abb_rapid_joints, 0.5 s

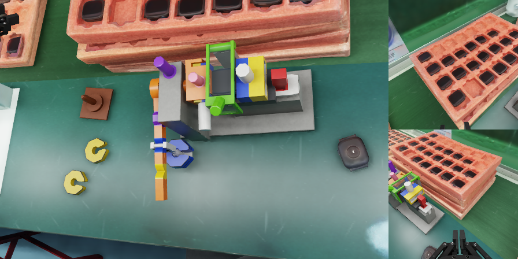R joints -38 29 50 -128 20 35 68, 314 -303 247, 65 56 -51, 64 -77 -2, 2. L joints 4 56 -19 -120 -24 66 -48, 433 305 272, 59 -35 -72, -57 -82 -7, 32. Camera 149 -197 696, 21 34 -92, 8 -94 -34
T_ROB_R: MoveAbsJ [-38.2,28.9,50.4,-128.0,20.5,35.3,68.2], vmax, fine, tool0;
T_ROB_R: g_MoveTo 2.0;
T_ROB_L: MoveAbsJ [3.6,55.9,-18.7,-120.4,-24.4,66.1,-48.4], vmax, fine, tool0;
T_ROB_L: g_MoveTo 32.3;

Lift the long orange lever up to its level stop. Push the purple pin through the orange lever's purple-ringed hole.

T_ROB_R: MoveAbsJ [-47.3,26.9,30.2,-130.3,17.2,15.5,63.3], vmax, fine, tool0;
T_ROB_R: g_MoveTo 1.7;
T_ROB_L: MoveAbsJ [-56.2,68.2,50.4,-116.4,-47.5,68.2,-29.6], vmax, fine, tool0;
T_ROB_L: g_MoveTo 31.3;
